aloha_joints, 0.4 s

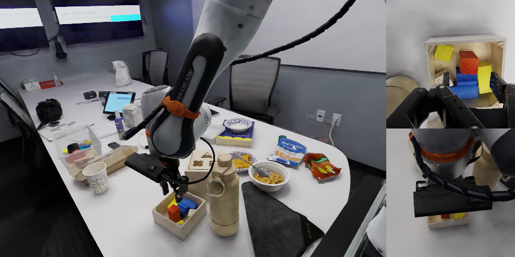R joints 26 32 0 -122 0 154 107, 504 259 124, -1 2 -100, 99 15 -1, 54. Camera 40 512 607, 71 -55 -44, -65 -76 -8
[0.457, 0.556, 0.008, -2.130, 0.005, 2.689, 1.861, 0.62]

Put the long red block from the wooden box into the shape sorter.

[0.473, 0.571, -0.009, -2.107, -0.012, 2.679, 1.887, 0.62]
